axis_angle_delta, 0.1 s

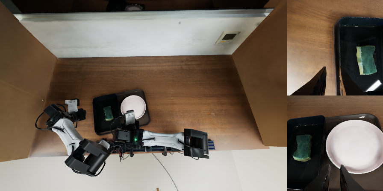R 173 125 141, 73 24 -64, 19 -97 -14, 16. L 215 413 141, 45 -5 -89, 18 -97 14, 21. Camera 21 32 913, 36 -1 -93, -3 -100 0

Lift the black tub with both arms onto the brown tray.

done
